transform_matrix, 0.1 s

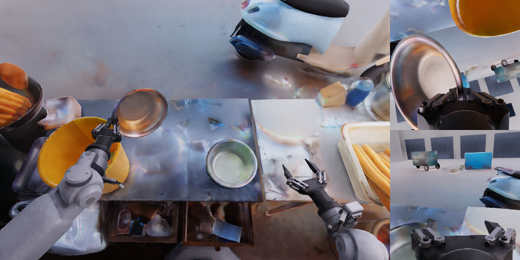R 419 -339 274, 93 24 -28, 24 -97 -2, 90. L 554 318 381, 94 5 -33, 2 98 22, 12. Camera 153 1 974, 50 4 -86, 1 -100 -3
right matrix: 0.274 0.243 0.930 0.419 0.053 -0.970 0.238 -0.339 0.960 -0.016 -0.279 0.274; gripper: 0.090
left matrix: -0.330 0.022 0.944 0.554 0.211 0.976 0.052 0.318 -0.920 0.216 -0.327 0.381; gripper: 0.012

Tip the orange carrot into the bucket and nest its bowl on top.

left matrix: -0.405 0.057 0.912 0.553 0.043 0.998 -0.044 0.254 -0.913 0.021 -0.407 0.355; gripper: 0.000
